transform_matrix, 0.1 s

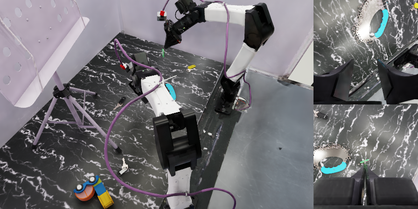R 360 -336 179, 68 37 -64, 45 -89 -3, 2. L 277 -52 159, 25 -55 -80, -44 -80 41, 54. Camera -4 472 844, 28 -55 -79, -89 -45 0
right matrix: 0.580 0.449 0.680 0.360 0.264 -0.893 0.365 -0.336 0.771 -0.033 -0.636 0.179; gripper: 0.002
left matrix: 0.863 -0.438 0.253 0.277 -0.245 -0.800 -0.548 -0.052 0.442 0.411 -0.797 0.159; gripper: 0.054

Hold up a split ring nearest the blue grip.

right matrix: 0.567 0.434 0.700 0.365 0.260 -0.901 0.348 -0.342 0.782 -0.016 -0.623 0.182; gripper: 0.000
left matrix: 0.697 -0.589 0.409 0.302 -0.298 -0.757 -0.582 -0.093 0.652 0.284 -0.703 0.140
